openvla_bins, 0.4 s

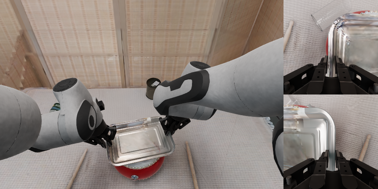R 115 152 794, -19 73 66, 96 -1 29, 14. L -139 192 758, 22 67 71, 95 -30 0, 14. Camera 834, -1 -72 -69

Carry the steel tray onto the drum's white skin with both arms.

128 128 129 127 129 128 102 128 128 128 129 128 128 102
